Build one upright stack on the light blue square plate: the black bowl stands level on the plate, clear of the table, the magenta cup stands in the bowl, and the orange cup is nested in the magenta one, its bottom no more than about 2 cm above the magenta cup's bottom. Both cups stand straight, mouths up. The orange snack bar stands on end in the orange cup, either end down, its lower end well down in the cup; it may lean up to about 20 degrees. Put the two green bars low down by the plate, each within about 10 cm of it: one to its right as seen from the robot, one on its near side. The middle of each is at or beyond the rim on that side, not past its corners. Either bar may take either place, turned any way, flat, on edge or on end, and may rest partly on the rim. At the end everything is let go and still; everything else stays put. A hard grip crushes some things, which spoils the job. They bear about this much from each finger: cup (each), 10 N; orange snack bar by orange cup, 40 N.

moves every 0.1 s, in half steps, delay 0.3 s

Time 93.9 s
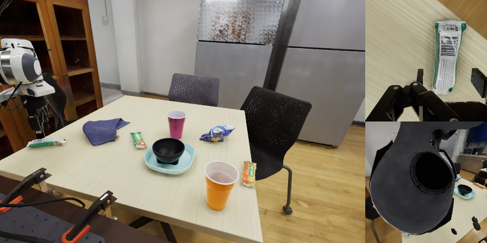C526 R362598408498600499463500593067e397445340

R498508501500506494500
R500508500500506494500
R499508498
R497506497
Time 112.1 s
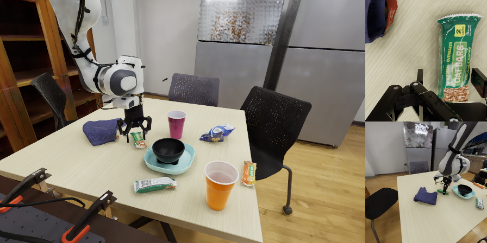C526 R452608418500600497591502542066e425455349

R506520516504496499460
R505520512503498500462
R504490507502500499463
R504458505502500499463
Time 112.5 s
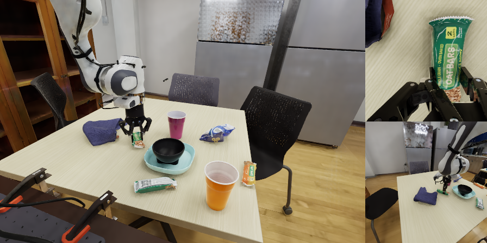C526 R453608420500600498591501542037e425456349

R516416494502502499490
R528380484502504499490
R544366468500506500490
R547366447496506501490
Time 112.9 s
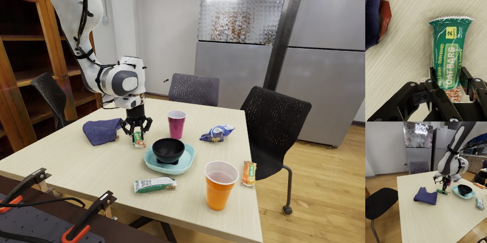C526 R453608422499600499590501543037e425456349

R549380430494506502490
R549396422493506504490
R551414418493506504490
R554424418493504504490
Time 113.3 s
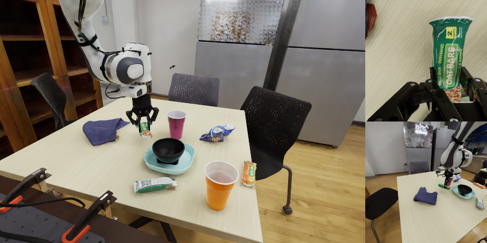C526 R463593422502600503592498540037e427448345

R558432420494504505490
R561436420494504505490
R561444420494504505490
R561448420494504505490
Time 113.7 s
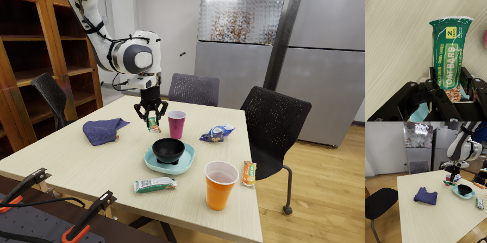C526 R474586416502600502593497537037e430442340

R559454421494504505490
R559460424495504507490
R557466425497506505490
R559470427497506505490
